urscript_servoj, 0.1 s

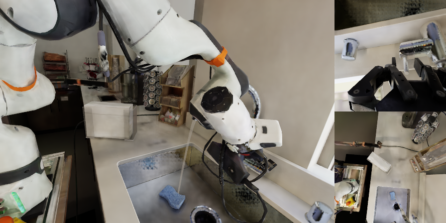R joints -55 38 40 -106 66 182 -88, 701 -302 118, 73 -1 -68, 13 98 12, 42. Camera 207 -533 422, 45 84 -31, 89 -46 6
servoj([-0.9669, 0.6694, 0.6936, -1.8460, 1.1498, 3.1749, -1.5395])
rq_move(135)

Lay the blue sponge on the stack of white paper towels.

servoj([-0.8352, 0.4557, 0.5141, -2.0216, 1.1057, 3.1064, -1.2542])
rq_move(18)
